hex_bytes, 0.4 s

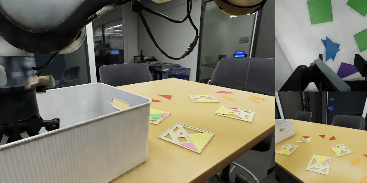R -221 227 264, 1 100 -4, 94 0 35, 61. Camera 273, 0 26 97, 100 2 0

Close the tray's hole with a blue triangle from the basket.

7FB80189E7F18097FF4EE
